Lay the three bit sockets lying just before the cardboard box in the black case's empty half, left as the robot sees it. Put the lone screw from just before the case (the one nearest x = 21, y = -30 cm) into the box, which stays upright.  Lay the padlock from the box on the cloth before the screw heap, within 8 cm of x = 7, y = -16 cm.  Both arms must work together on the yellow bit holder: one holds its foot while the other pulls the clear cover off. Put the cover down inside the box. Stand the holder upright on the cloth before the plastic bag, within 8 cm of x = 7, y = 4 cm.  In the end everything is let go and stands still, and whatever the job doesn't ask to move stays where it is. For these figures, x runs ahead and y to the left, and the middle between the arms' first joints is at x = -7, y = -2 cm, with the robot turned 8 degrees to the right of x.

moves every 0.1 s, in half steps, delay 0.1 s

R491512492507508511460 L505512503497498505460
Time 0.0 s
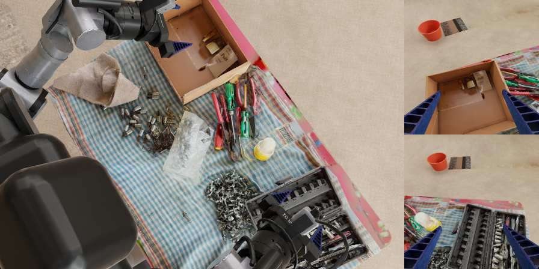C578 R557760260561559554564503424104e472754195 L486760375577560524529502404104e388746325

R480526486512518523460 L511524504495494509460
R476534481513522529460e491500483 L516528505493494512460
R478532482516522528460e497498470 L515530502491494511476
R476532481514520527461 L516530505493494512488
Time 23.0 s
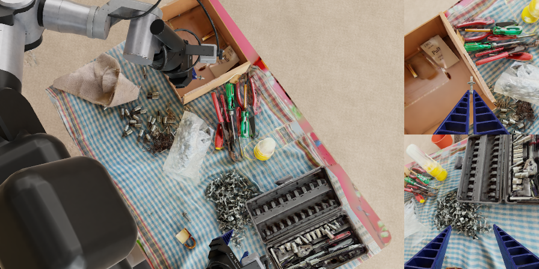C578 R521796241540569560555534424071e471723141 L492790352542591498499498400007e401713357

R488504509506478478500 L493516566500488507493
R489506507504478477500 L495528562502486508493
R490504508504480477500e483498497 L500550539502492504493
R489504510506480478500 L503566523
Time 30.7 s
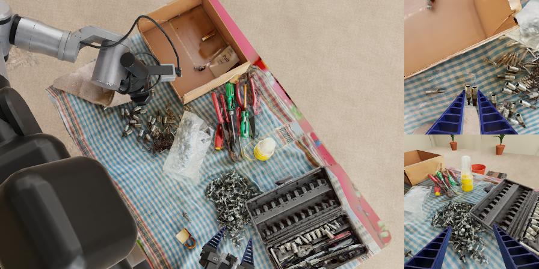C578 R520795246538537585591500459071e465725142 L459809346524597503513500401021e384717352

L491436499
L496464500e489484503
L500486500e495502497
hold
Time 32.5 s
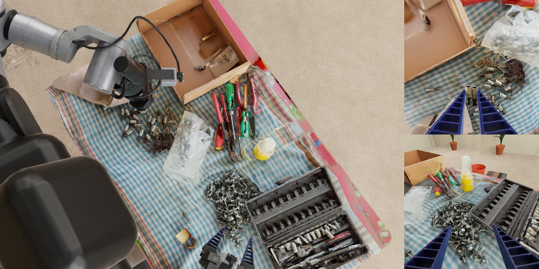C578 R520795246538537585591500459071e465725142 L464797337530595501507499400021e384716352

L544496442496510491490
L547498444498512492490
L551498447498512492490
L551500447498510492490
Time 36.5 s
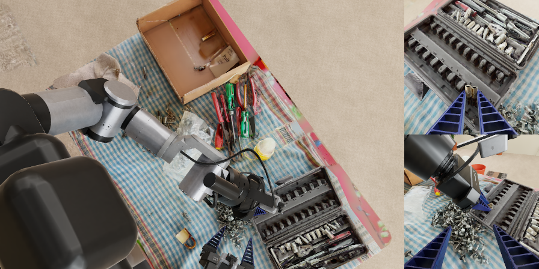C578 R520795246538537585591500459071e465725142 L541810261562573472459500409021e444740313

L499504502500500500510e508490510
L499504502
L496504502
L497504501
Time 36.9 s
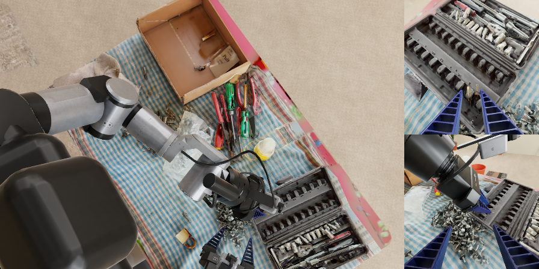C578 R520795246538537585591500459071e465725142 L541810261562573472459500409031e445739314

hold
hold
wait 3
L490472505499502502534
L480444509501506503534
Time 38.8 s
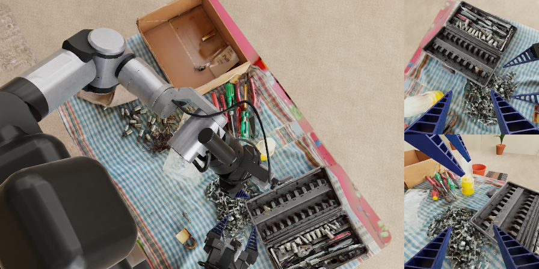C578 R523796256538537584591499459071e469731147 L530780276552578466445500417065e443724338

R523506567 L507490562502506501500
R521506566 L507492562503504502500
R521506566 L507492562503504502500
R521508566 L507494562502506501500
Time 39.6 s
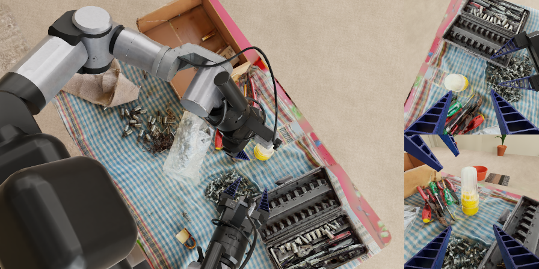C578 R531799279538537585591499459071e481743164 L531779298546581464438500421065e439717345

R514502543 L511504539502502501500
R507504523 L507500523
R505502519 L509502517
R506504520 L508506514500502500500
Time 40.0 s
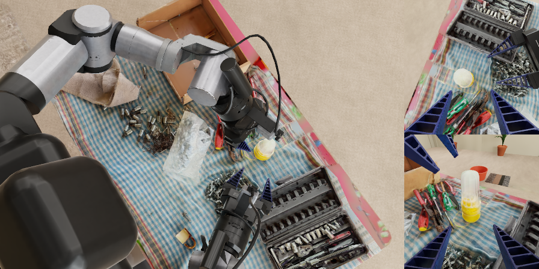C578 R533800286538537585591500459071e483745170 L533780304545582463437500422065e440716345

R507502523 L509506512
R506502517 L508504510
R503502514 L508502507500502500500
R504502512 L508502507
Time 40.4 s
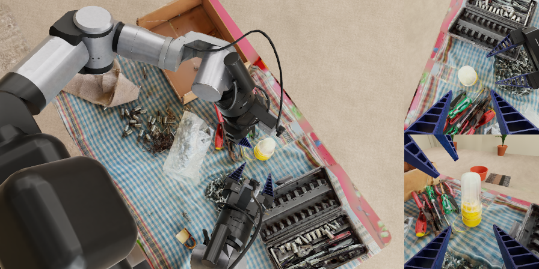C578 R535800289538537585591500459071e485746173 L533782306544582463436500423065e440716345

R504502512 L508502507
R503500514 L506502506
R502500513 L507500504
R500500507 L506498501
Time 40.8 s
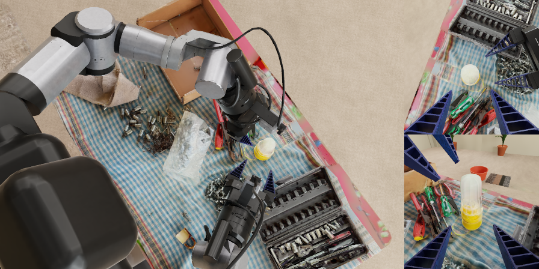C578 R536801291538537585591500459071e485747175 L534783308544582463436499423065e441717344

L504496500
L504496498
L504496498
L503496499
L503496499
hold
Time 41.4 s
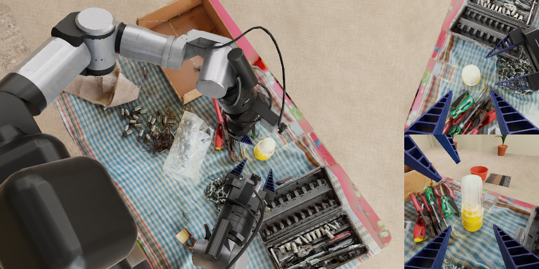C578 R536801292538537585591500459071e486747175 L535783308544582463436499423065e442717344

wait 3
L512520488502502501500
L524540479
L523548481
L519544488
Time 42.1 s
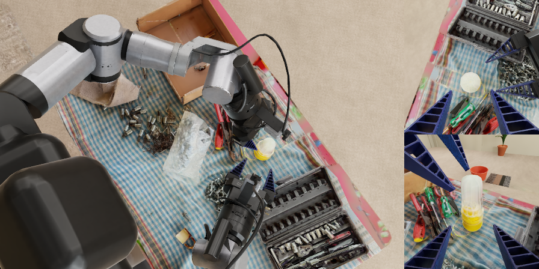C578 R536801292538537585591500459071e486747175 L538787305544582462435500424065e445718340

L517540487
L518540485
L510526495500500500460
L502512501500500500460
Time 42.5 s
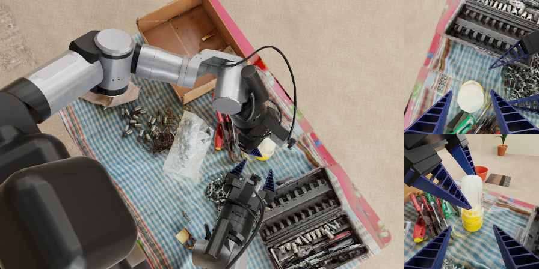C578 R536801292538537585591500459071e486747175 L542794302544582462435500424059e449721334

L498504503500498500460
L496504502499498502460
L496504502502500501460
L496504502502500501460
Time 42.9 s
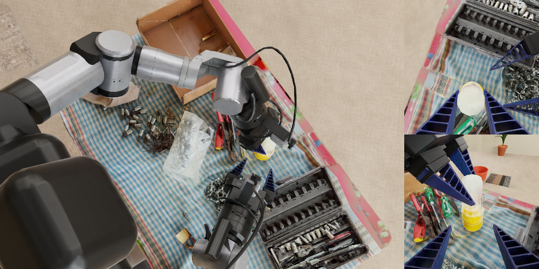C578 R536801292538537585591500459071e486747176 L542795302544582463435500424042e449721334

R511510521 L496492502
R521520543 L496482502
R522518548 L502470501
R520518540 L504462498
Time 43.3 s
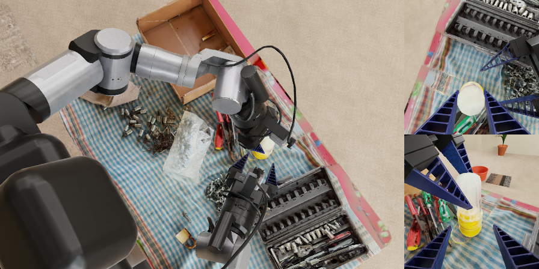C578 R538803297538537585591500459071e487748181 L541793302543582463435500424042e449720335

R518518536 L505464499
R518516536 L504468498
R510510522499500502460 L504480498
R505502508500500500460 L505490499
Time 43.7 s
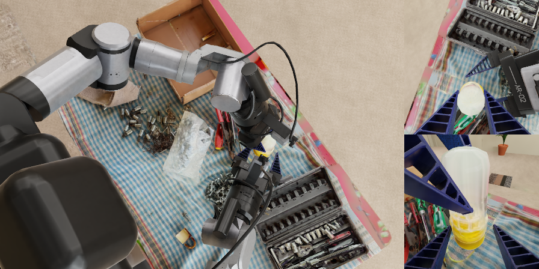C578 R541806305538537584591500459065e490749190 L541788302543582463435500424042e449718337

R501500498500500500460 L503496499
R504500498500500500460 L501496498
R504500498500500500460 L501496498
R504500498498500499460 L501496498
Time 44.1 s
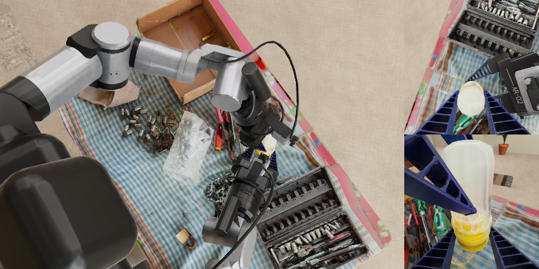C578 R541806305538537585591501459052e491749191 L542787302544582463435500424042e449718337

R502502497 L501488498
L501478498
R502502497 L501462498
R502502497 L502456497
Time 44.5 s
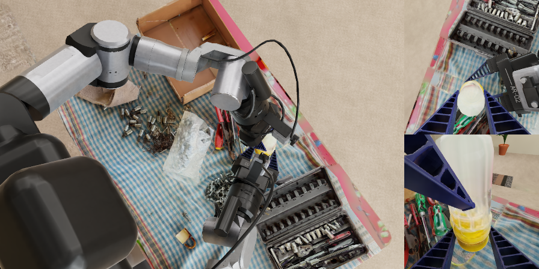C578 R542807305538538584591500459052e491749191 L542784302543582463435500424042e449717338

R498496503 L503468499
R498496503 L503476499
L502478501
L503476499
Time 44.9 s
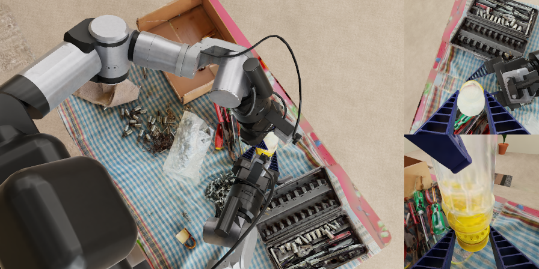C578 R542807305538538584591500459052e491748190 L542779302543582463435500424042e449714339

L501482498
L503484499
L502486501
L502484501
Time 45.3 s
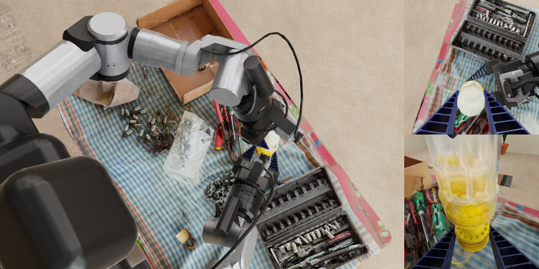C578 R542806305538538584591500459052e491748190 L542775302543582463435500424042e449713340

L500486500
L502490501e499504497
L502494501e500506496
hold
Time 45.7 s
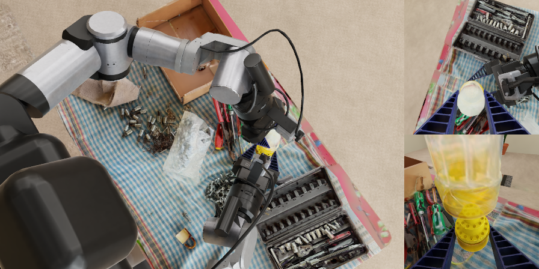C578 R542806305538538584591500459052e491748190 L542773302544582463435500424042e449713340

hold
hold
L486502524500496500490
L469502547500490500490
L461500561500488500490
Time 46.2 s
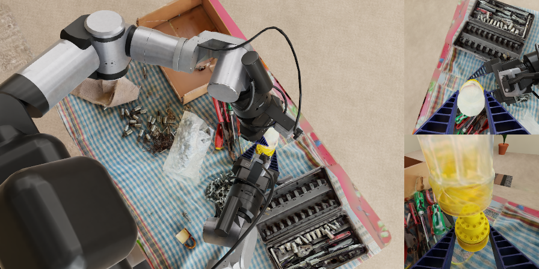C578 R542806305538538584591500459052e491748190 L540773305544582464437500423042e447713342

L462498556498490499490
R488476488500492500490 L466500552498490499490
R477450477500484500490 L468502549500490500490
R478450478501486498490 L475500534500492500490
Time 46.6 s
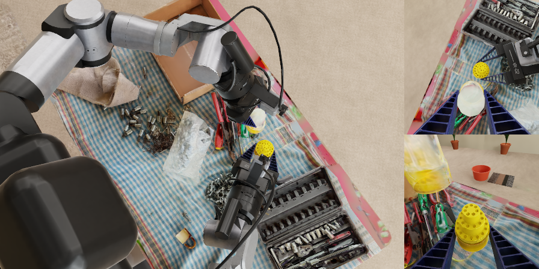C578 R540804303535538585592500462052e493747187 L533773317547582468443500418042e437713349

R461460483503484499490 L474500540500492500490
R445468479502482501490 L467500550498490499490
R436482478500482500490 L461500561500488500490
R432494485500482500490 L460502558500488500490e451506515
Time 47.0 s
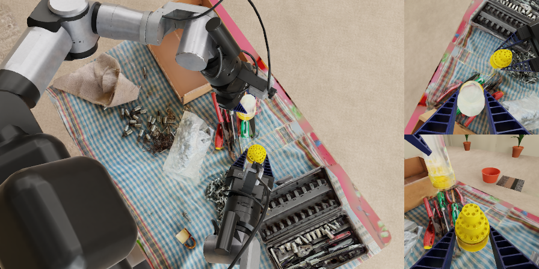C578 R532796299525537589596500473052e499741177 L526773327549582471449500414042e429713353

R429500486500482500490 L463500557498488499490e453506512
R432500485500484500490 L462502559500488500490
R432500485500484500490 L462502559500488500490
R432500485500484500490 L463502557500488500490
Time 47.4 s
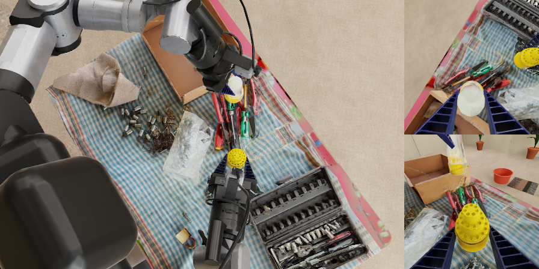C578 R518795296514537592599500485052e499738172 L519774339551582475456500410042e419713356

R432500485500484500490 L462502559500488500490
R430502484500482500490 L463500557498490499490
R432502485500482500490 L462502559500490500490
R432500485500484500490 L462504563500486500490
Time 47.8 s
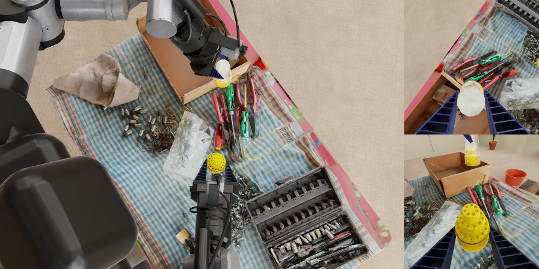C578 R504795293503537593600500497052e499736169 L511774350553582479463500407042e411710358

R434498486500484500490 L463502562500486500490
R432500485500484500490 L460502562499488502490
R432500485501484498490 L462502563500488500490e469502500
R432500485500484500490 L461502565500486500490e469504498
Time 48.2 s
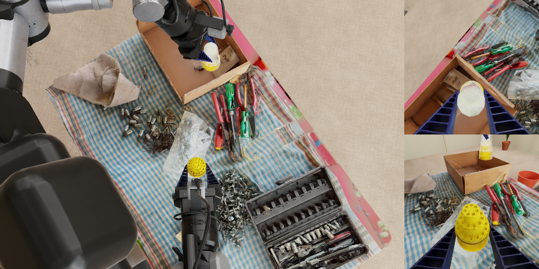C578 R491795291493537592600500508052e499735167 L504774363555582483471500404042e404708359

R433502483500482500490 L461504561500486500490
R434500486500482500490 L460502562500488500490
R432500485500484500490 L460502562500488500490
R432498485500484500490 L462502563500486500490
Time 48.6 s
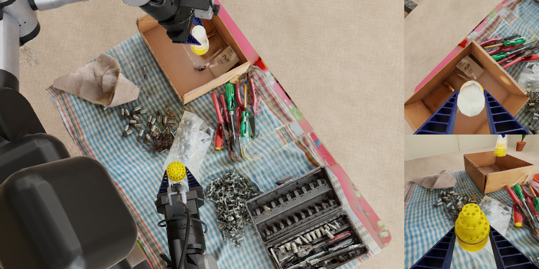C578 R477795288482537591598500520052e500734166 L496775375556582488479500402042e398708359

R432500485500484500490 L462504563500486500490
R434500486500484500490 L462504563500488500490
R432502485500484500490 L466520557500488500490
R432502485500482500490 L469538547500490500490
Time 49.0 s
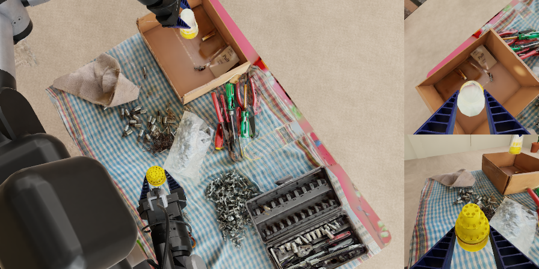C578 R463795285471537588595501531052e500734167 L489776387557582493487500401042e395707358

R443520487500484500490 L483558525497494501490
R452536490501488498490 L494568510
R472552492500494500490 L499568502
R489552496 L499556502
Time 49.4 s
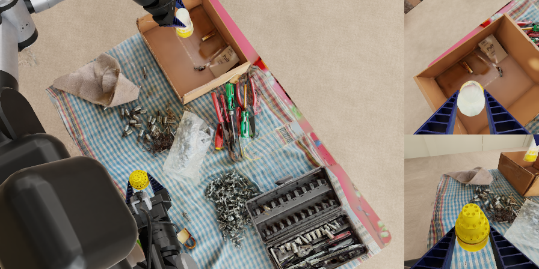C578 R452800283463537585592500540052e499736169 L486788391557582494490499400042e397712357

R500546496 L499542502
R499536497 L499536502
R501530498 L499530502
R501524498 L499524502
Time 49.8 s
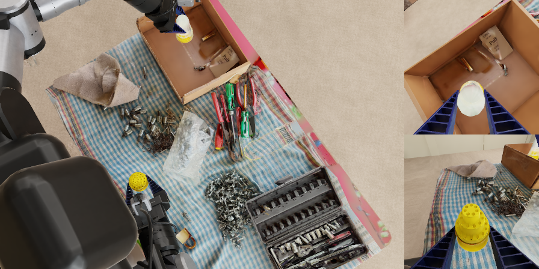C578 R451808282462537585592501540052e496740171 L485796391557582494490499400042e399717355

R501520498 L501518503
R500514500 L502514501
R502512501 L502512501
R502510501 L499512502
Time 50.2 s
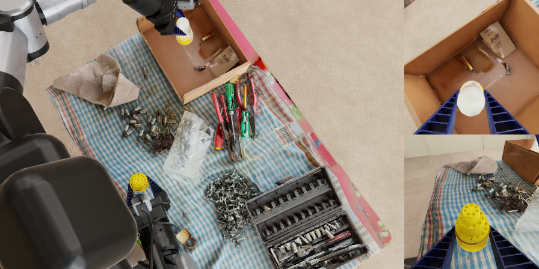C578 R451811282462537585592501540052e495741172 L485800391557582494491499400042e401719354

R503512499 L499514502
R501512498 L502512501
R501510498 L502508501
R500506500501500498522 L502504501500500500525
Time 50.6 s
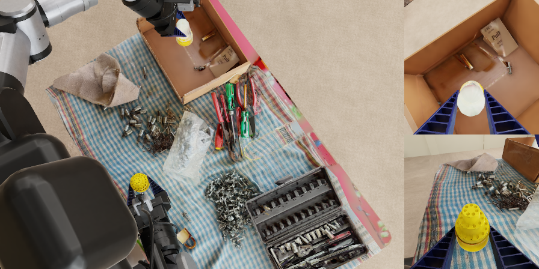C578 R451813282462537585592501540052e494742173 L485802392557582494490499400042e402720354

R500504500501500498522 L500504500500500500525
R500502500500500500519 L500502500500500500521e499508495
L500502500500500500505
hold
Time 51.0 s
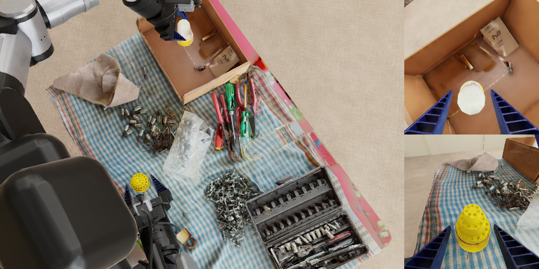C578 R451814282462537585592500540073e494742173 L486802392557582494490499400065e402721353

hold
hold
hold
hold
hold
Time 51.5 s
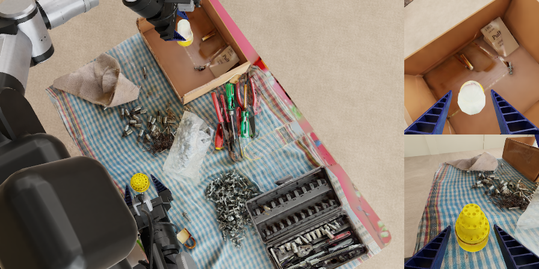C578 R451814282463537585592500540073e494742173 L485803392557582494490499400066e402721353

hold
R507492485 L483476501
R513484471 L466450503
R514480469 L463442503
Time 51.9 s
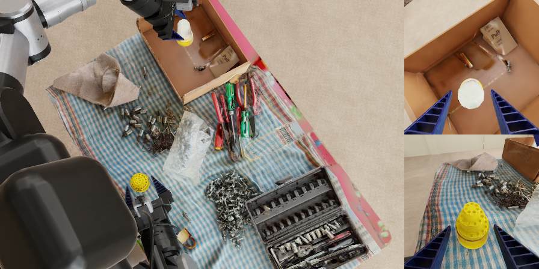C578 R452813280462537585591500540073e494741172 L483800392557582494491499400066e399720354

R518476466 L464452490503508502460
R522472460 L459458480507514504460
R529472456498502499500 L460470469510524506468
R531470460498506499500 L464484462513532510487
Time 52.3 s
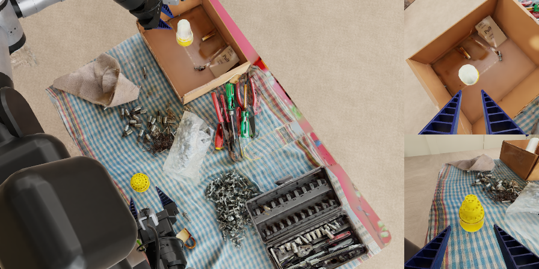C578 R456809272463537585592500540073e497735165 L475790390554584493484503401030e389712355

R536470463498508499500 L466490456512536512495
R538472464497508501500 L466494456513536513500
R541472466497510501500 L463500457513536513500
R541472466497510498500 L462502454513538513500e480486498
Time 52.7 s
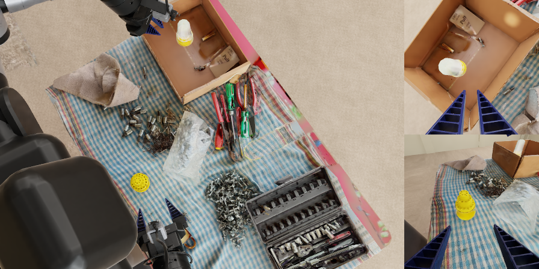C578 R464803264467539586594501535073e498727156 L467788383545588489460510409021e384707356

R539472465497508498500 L460506455513536513500e481488496
R541472466498508499500 L466506456512536512500
R541474466498510499500 L464510455513536513500
R542474465497510498500 L464512455513536513500
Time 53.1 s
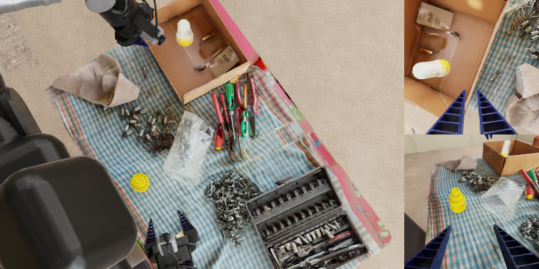C578 R472798257473542587596500529073e498718149 L460789374534593488437513424021e380703356

R542472465496510500500 L465516458512538512500
R541472466497510501500 L469520463513538513500
R541472466498508499500 L475528471513538513500
R541474466498508499500 L484534476512538512500
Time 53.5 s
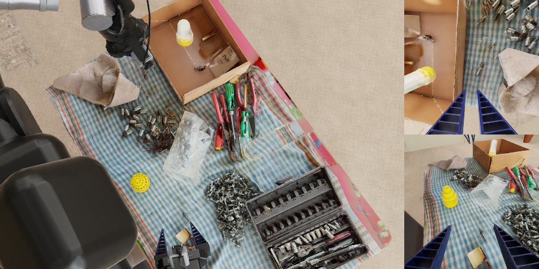C578 R480793250479544587597501523073e497709144 L453793367523597491418514444021e381695357

R526484480 L490520489505522508500
R522486483498504499500 L496522495503520507500
R524484479498506499500 L501528503508524507500
R526484480498506499500 L500530500507524509500
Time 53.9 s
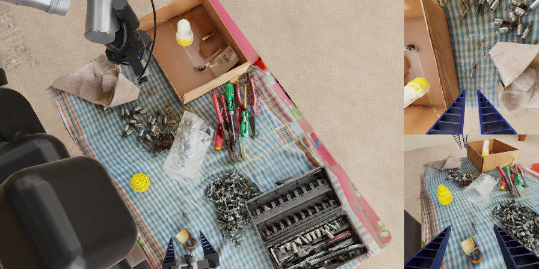C578 R486790245483545588598501519073e497703141 L451799365515599494409512460021e390688360

R513490489 L501516503501514505500
R512490491498502499500 L500514504501512503500e548472506
R512490491 L500516504502512504500e546478505
R512492491500502500500 L498516503504512505500
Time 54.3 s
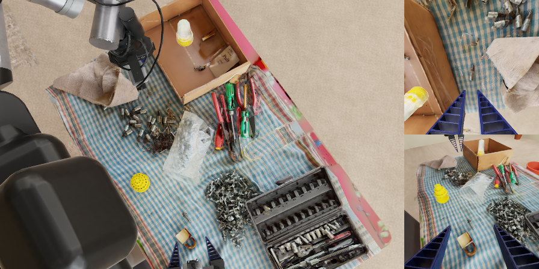C578 R490788242485546587599500516073e497698140 L452803365511599496405510470021e399684362

R510494492500504500500 L501512503502510504500
R511496490 L501512503501508503500
R509494493 L501510503501508503500
R510492495 L499510502502508504500
